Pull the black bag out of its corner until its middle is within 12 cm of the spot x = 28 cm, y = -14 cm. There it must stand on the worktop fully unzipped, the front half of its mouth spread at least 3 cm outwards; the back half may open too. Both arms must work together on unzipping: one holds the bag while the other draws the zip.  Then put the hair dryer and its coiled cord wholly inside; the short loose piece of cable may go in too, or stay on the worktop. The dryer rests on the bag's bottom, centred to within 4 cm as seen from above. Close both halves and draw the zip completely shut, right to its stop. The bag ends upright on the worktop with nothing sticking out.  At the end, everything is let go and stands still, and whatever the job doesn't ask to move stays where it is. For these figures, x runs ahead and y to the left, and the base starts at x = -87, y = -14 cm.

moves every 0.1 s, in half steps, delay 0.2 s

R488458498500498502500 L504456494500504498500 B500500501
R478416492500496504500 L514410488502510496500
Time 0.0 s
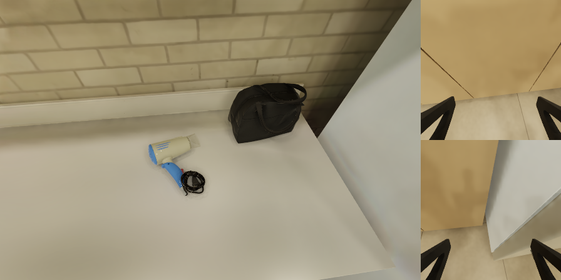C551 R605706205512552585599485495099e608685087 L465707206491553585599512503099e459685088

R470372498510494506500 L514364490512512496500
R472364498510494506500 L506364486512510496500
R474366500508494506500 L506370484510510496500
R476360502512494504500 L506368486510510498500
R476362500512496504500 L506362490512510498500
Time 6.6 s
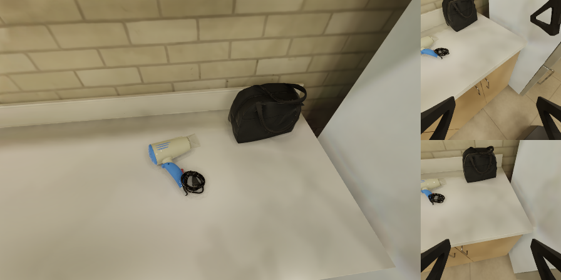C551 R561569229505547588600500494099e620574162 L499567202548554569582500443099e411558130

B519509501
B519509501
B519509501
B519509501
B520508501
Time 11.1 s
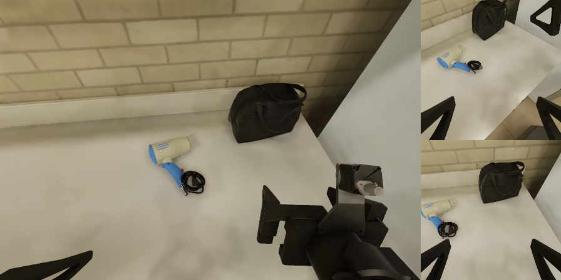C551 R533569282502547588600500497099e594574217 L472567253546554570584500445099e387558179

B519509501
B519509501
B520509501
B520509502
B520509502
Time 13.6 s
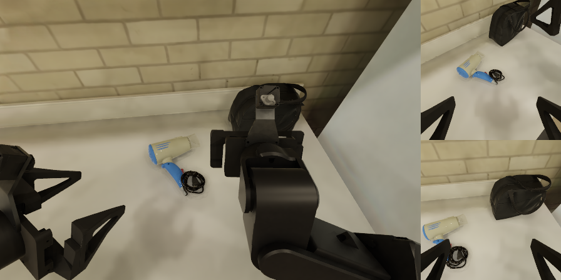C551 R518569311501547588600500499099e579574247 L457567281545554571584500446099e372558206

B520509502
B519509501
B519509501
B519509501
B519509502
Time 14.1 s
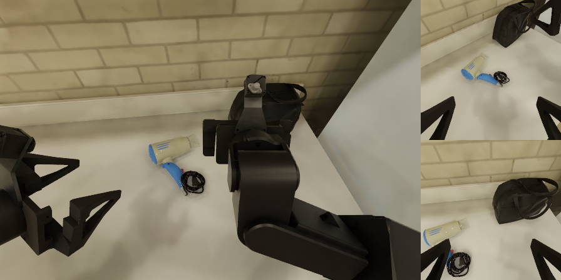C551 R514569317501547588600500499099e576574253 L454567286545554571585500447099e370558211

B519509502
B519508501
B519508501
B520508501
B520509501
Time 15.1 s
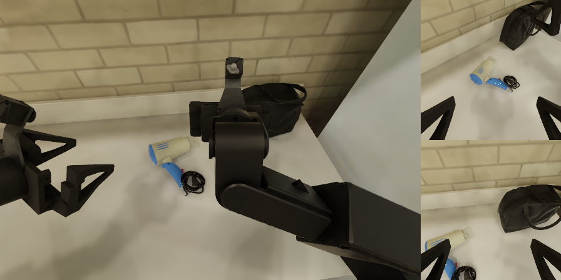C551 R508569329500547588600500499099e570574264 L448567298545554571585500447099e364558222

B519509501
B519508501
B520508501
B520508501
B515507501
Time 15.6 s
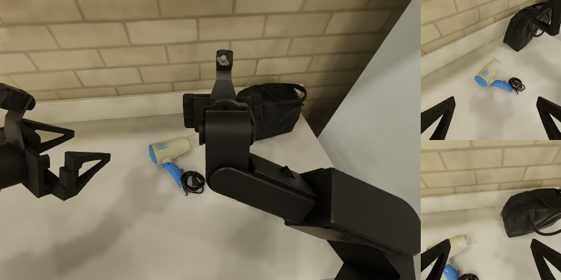C551 R505569334500547588600500500099e567574270 L444567303544554571585500447099e361558227

B510505501
B506503501
hold
hold
hold
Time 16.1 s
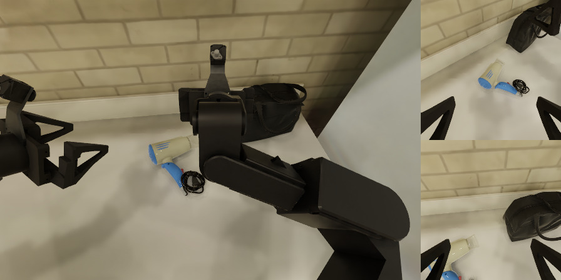C551 R503569338500547588600500500099e565574274 L442567307544554571585500448099e359558230

hold
R530508503496500502460
R558514507494498504460
R586518508494500508464
R566524507494502506484e556508471
R554524505492500506500e550500471
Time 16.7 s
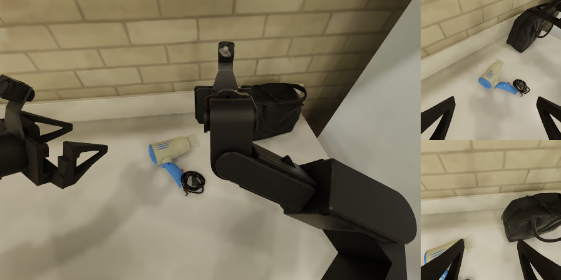C551 R508569339498548588600501502059e569575273 L442567307544554572585500448099e359558230

R560512501496498500500
R580506504496498506500
R564512505496500506500
R560526507494502506500e544506468
R560526507492498504500e546502462
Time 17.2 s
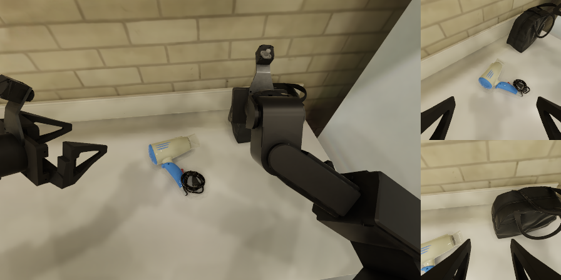C551 R523572340495553585600505503049e582578266 L442567307544554572585500448099e359558230

R590518507492502502500
R570504508498504506500
R564510509496504506500
R564528509492498506500
R588530511490502507500
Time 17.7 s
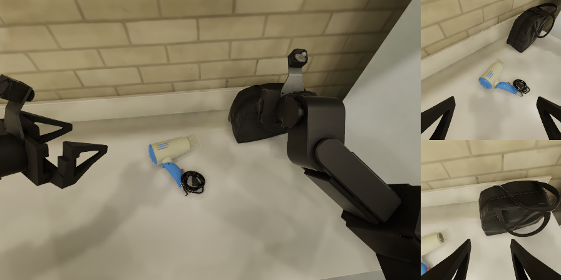C551 R537575341491556582600508505049e592580258 L442567307544554572585500448099e359558230

R578522510492506506500e532506466
R566518509494504506500e526502469
R566518507492498504500
R584514508494502506500
R578512508496508506500
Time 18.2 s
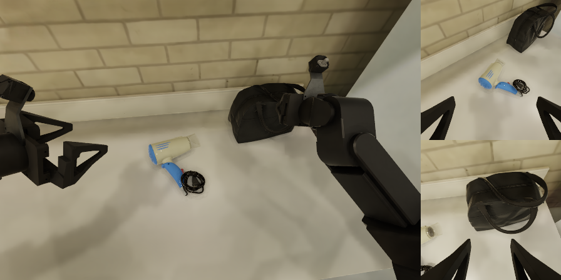C551 R548580343487561578599512507049e598583252 L442567307544554572585500448099e359558230

R560520507494504506500
R542522506494498506500
R548520506494502506500
R548516504494504504500
R538514504496504504500
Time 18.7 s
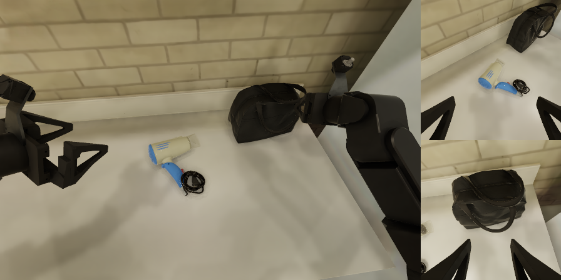C551 R562582344484563576598515509049e603585246 L442567307544554571585500448099e359558230

R530514504
R526514501
R528514501496502504500
R526514501
R528514501e507494488
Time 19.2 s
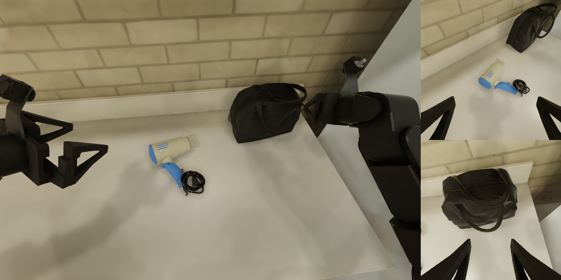C551 R568583345483564575598517508049e604585245 L442567307544554571585500448099e359558230

R522514501496502502500e507492490
R520510499
R512494501
R508494498
R508496498
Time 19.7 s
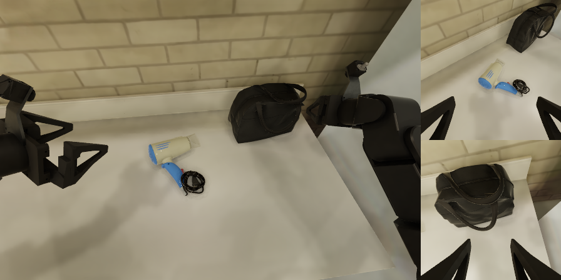C551 R571586346483566573598518507049e605585243 L442567307544554571585500448099e359558230

R508496498
R508498498
R508500500
R504500500
hold
hold
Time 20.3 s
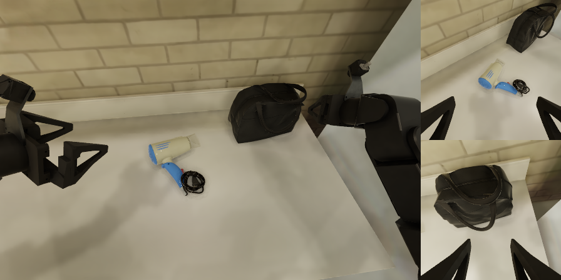C551 R572585345483566574598518507049e605584243 L442567307544554571585500448099e359558230

hold
R497522520
R494546540
R490546534
R478562537492500500487
R470556543496498500487
R474550535496498500493
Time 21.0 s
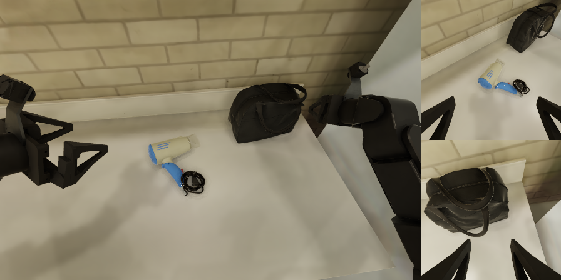C551 R574589350484564575598519505046e604586245 L442567307544554571585500448099e359558230

R480552531494498500500
R482542531
R480540531
R477536521
R481532517
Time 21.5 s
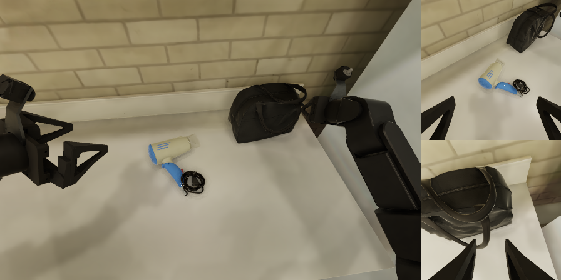C551 R572595357484564575598520505035e601587249 L442567307544554572585500448099e359558230

R483530517
R481534519
R477536519
R479532517
R479532517
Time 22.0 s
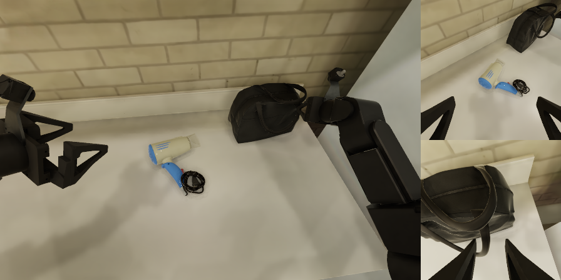C551 R571598360484564575598520504035e599588252 L442567307544554572585500448099e359558230

R481530515
R479528511496498498464
R480524507496498498464
R480522505496496498479
R484524503
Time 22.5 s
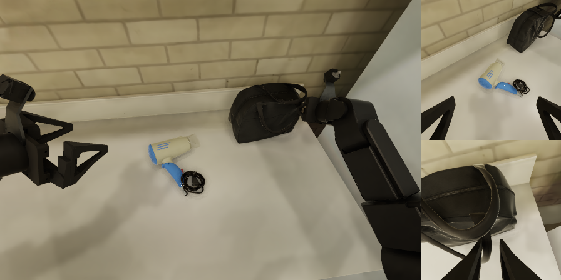C551 R571600362484564575598519505012e598589253 L442567307544554572585500448099e359558230

R486524503
R486524503
R486524503
R486522503
R488522501
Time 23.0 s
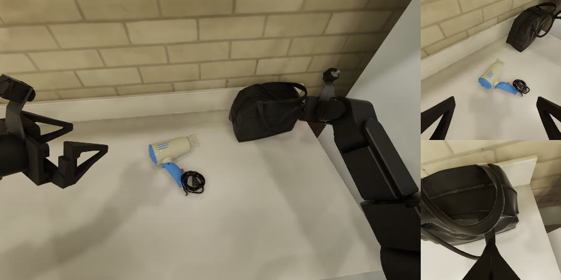C551 R570599363484564575598519505000e598589254 L442567307544554571585500448099e359558230

R490522502
R490522502
R490522502
R490522502
R490522502
R492522502
R490520502
R490520502
R490522502
R490520502
R490522502
R490522502496498500536
R492522500496498500536
R492516500498500500528
R502482500504502500508
R504472498
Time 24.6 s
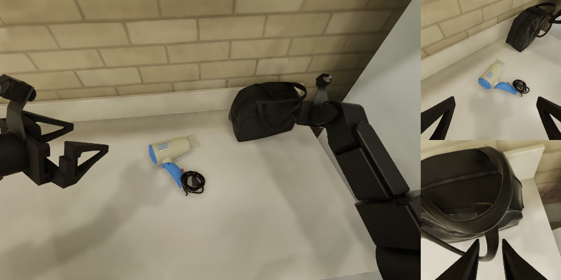C551 R569606363484567572598518505031e597590255 L442567307544554571585500448099e359558231

R502474500
R504482498
R504492498
R502496498
hold
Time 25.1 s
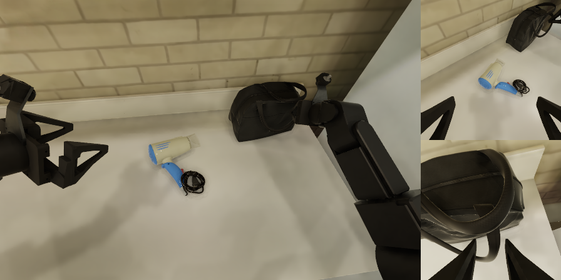C551 R568604363484566573598518505035e597590255 L442567307544554571585500448099e359558231

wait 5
R506500504
R510500508
R511500511
R512504509
R504504506
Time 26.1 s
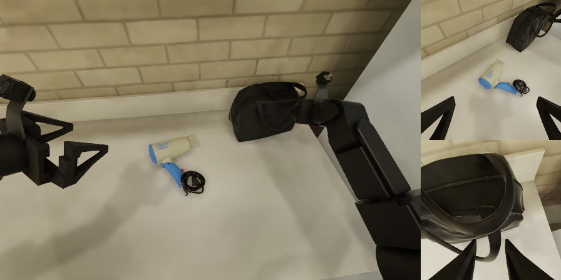C551 R569603363484566573598518506035e597589255 L442567307544554571585500448099e359558231

R498504504500498502465
R498504504500498502465
R500506504498500502479
R502508504498502500492
R498508504498500500492
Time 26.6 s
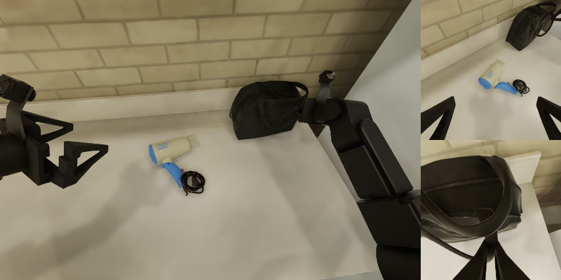C551 R570602364484565574598518506009e597589255 L442567307544554571585500448099e359558231

R496506502498500502492
R498506502
R498506502
R498506500
R498504500
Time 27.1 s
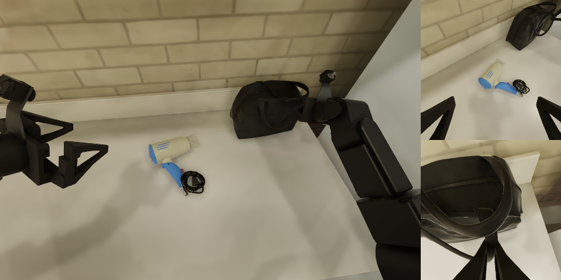C551 R571602364484565574598519505009e597589255 L442567307544554571585500448099e359558231

hold
R495484490
R491468480500502500492
R478468459500506498492
R465468444504508498492
R457474432506506496492
R462480428506508496492
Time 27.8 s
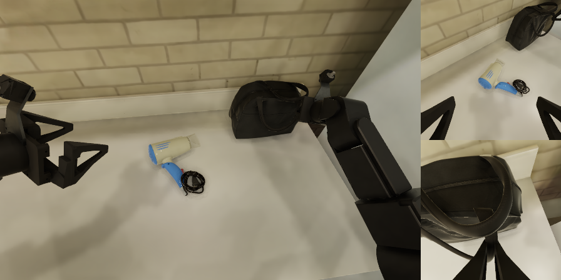C551 R567601360487568573598521499009e597588255 L442567307544554571585500448099e359558231

R471488446504504496492
R467494448504502494492
R469496440502510496492
R471494448
R467490448504502496492e504504496
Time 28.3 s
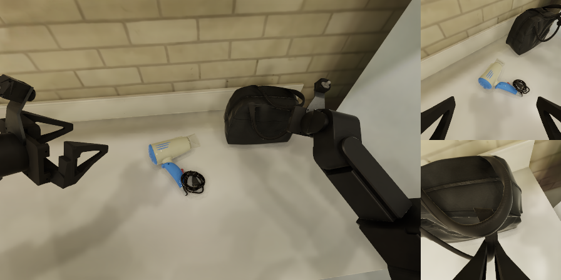C551 R559599348495567574597520489009e600588251 L442567307544554571585500448099e359558231

R473488441504512498492e500498500
R464490452
R460496454502502496492
R470490454504510498492
R458486456504502496492
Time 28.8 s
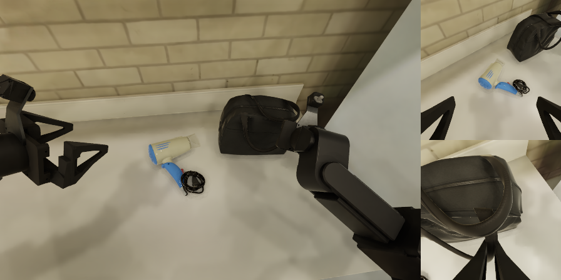C551 R552599336502568574596519480009e600588251 L442567307544554571585500448099e359558231

R463484470504496496492
R475492477504498498492
R485498477504502498492
R481498477504500496492
R479494481
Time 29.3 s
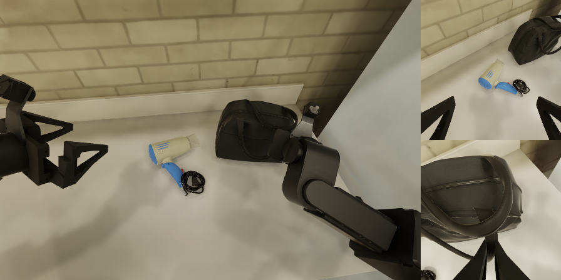C551 R548600329507567574595519474009e598585253 L442567307544554571585500448099e359558231

R485498487
R492502494
R496508496e502498496
R498514496e502502496
R498514492
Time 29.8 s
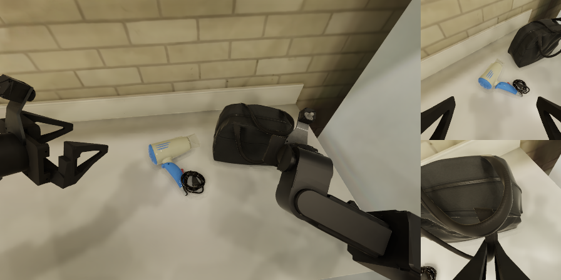C551 R545600327508566575595519474009e597584254 L442567307544554571585500448099e359558231

R502504494
R502506494
R502504494
R504504494
R504504494
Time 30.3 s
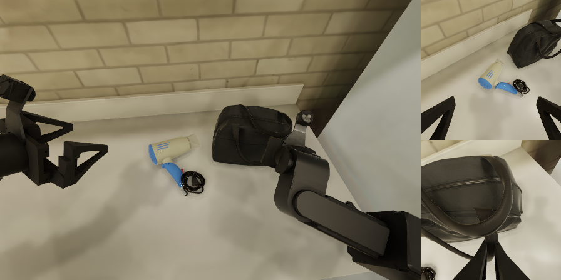C551 R544602326507566575595518475009e597584254 L442567307544554571585500448099e359558230

R502502496
R504502498
R504502498
R504502498
R504502500
R504502500
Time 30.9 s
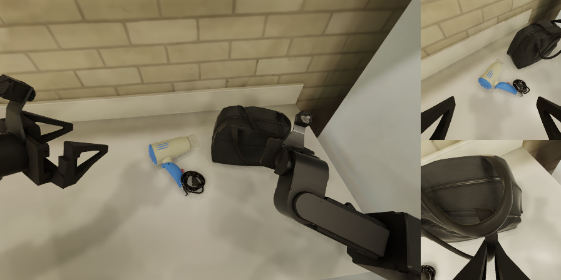C551 R544602326507566575595518476009e597584254 L442567307544554571585500448099e359558230

R504502500
R504502500
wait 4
R502502500500502500528
R502502500500502500528
R500500500500500500523
R498498502500500500505
R498498500
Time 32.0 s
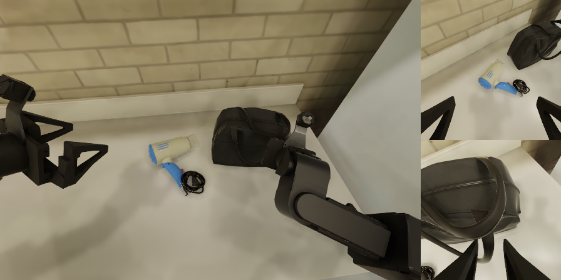C551 R544602326507566575595518475031e597584254 L442567307544554571585500448099e359558230

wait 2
R493478480500486500500
R490460457500474500500
R505452450506474502464 L528512499502508496460
R510454458510478503464 L556524497506514492460
R508472462506480502479 L574544494504520492465
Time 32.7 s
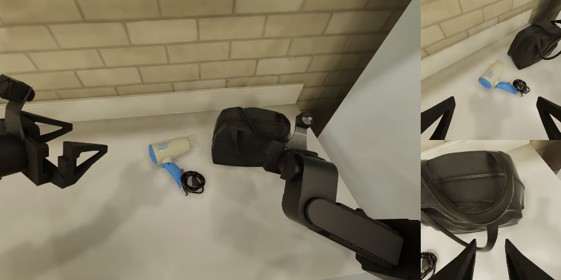C551 R543600322500567574597517485028e600584250 L442566307545553572585500448092e359558231

R501488476504486500500 L563542489500518498486
R509496476506486500500 L559536489500516496500
R514496471508480500500 L567530491506516492500
R528496463510480501500 L583548488504522492500
R521494477506490500500 L561540487500516496500
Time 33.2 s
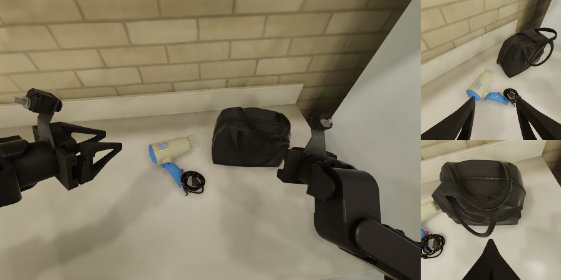C551 R544593316488562577598518501000e607586241 L452570308554545571580498440049e361560236

R515496477506490500500 L555532491502514496500
R509492472510480501500 L567526491506518492500
R526496463510480500500 L583544488504522492500
R527496477506492500500 L557538491502514496500
R521494479506490500500 L555534489502514496500
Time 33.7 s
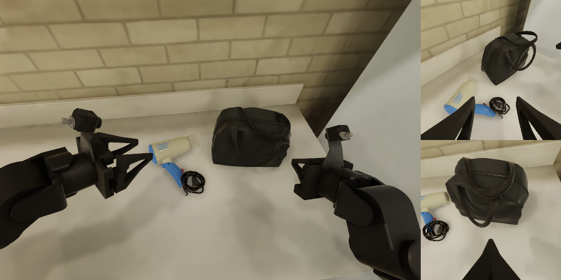C551 R548592308473556579596517521000e614591226 L468577307566537565571497430050e366565245

R511492473508480500500 L565530491506518492500
R534496468508484500500 L581548488504522492500
R531494484506494500500 L552538495500512496500
R529496486504492500500 L550536497500512496500
R517492479508482500500 L560534499504514492500
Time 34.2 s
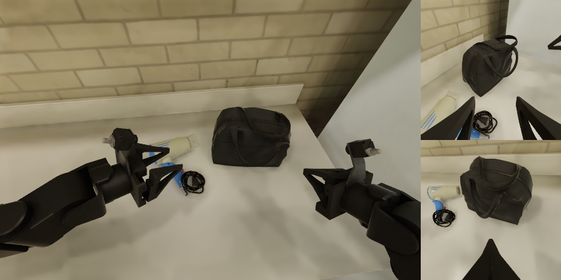C551 R553590301462550578592514536000e619591209 L482582305577528558561498421050e372570254

R537494472508484500500 L576554500502516492500
R533494486504494502500 L550544501500512498500
R531494488504494502500 L548540505498510498500
R519492477508482500500 L558536511504508494500
R537496472508484500500 L574554508500512494500
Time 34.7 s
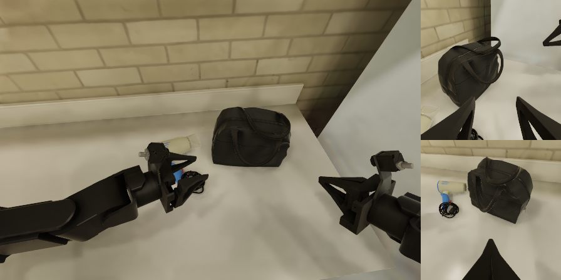C551 R556588296451545575586510550000e620588196 L495588304584521550551499414050e381575263

R541496476508486502500 L576560510498510498500
R539498478508486502500 L569552524498504500500
R533496480506486502500 L563546525498504500500
R529500490502494500500 L541538518
R523498491502494502500 L533538520
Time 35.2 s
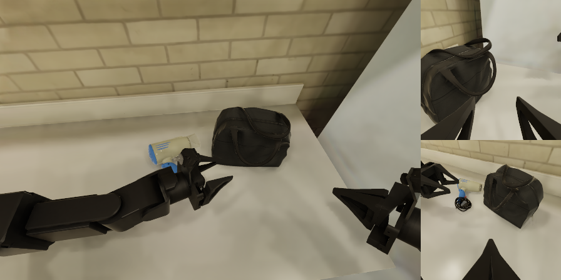C551 R560586288437538568574504567000e619585186 L510595306588515545545501411050e392580270

R517498487504490502500 L533532518
R520498491504494502500 L537534514
R520498493502496500500 L532532510
R514500493502496500500 L523528511
R512498497 L520526509
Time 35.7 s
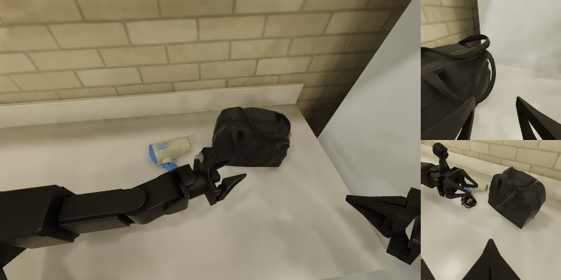C551 R564585284432536564568501573000e619584183 L518599310588515544545500410050e400583274

R512498497500498502500 L520526507
R510498495502496502500 L520526503
R512498497 L520526503
R512498495502498500500 L520524503
R508498496 L516522503
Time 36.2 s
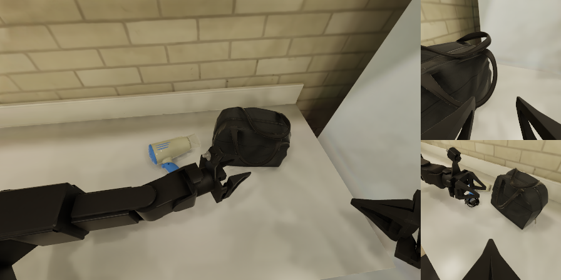C551 R565585283429535561565500576000e619584182 L521601312588515544545500411050e404584275

R508498502 L512520501
R506498500 L508518498
R504498500 L508518498
R504498500 L508518496
L508518496
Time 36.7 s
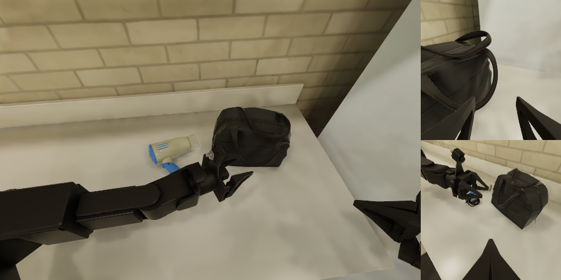C551 R566585282428534560564499577000e619583182 L522602313588515545545500411050e405585276

L506514496
L502506500
hold
hold
hold
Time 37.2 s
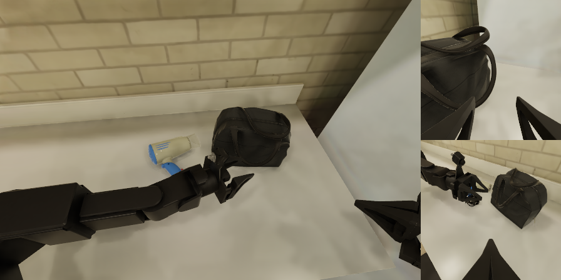C551 R567585282428534561565499576000e619583182 L523604313588516544545500411050e407586277

hold
L523506511
L547510524500504500500
L558514531500504500490
L546512537500500500490
L522508529500498500495
L517506525
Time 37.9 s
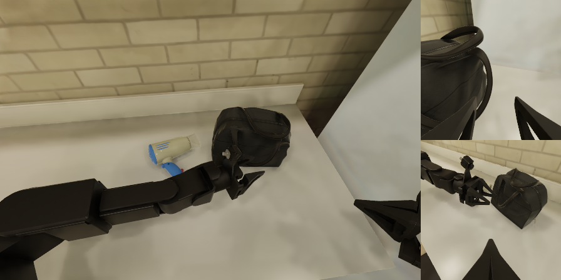C551 R567585282428534561564499577000e619583182 L531605315590516541541500409046e414587278

L519506519
L523506515
L514504507
L508504508
L509504511
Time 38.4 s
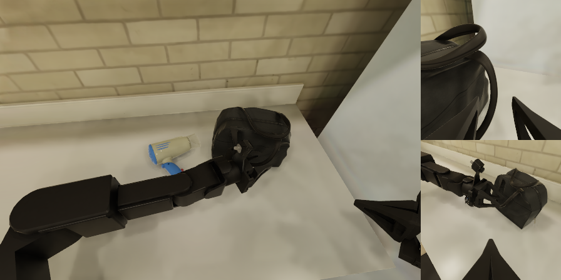C551 R567585282428534561564499576000e619583182 L538607320590516541542500409040e421588279

L514504509
L514504507
L512504509
L510504509
L506502504
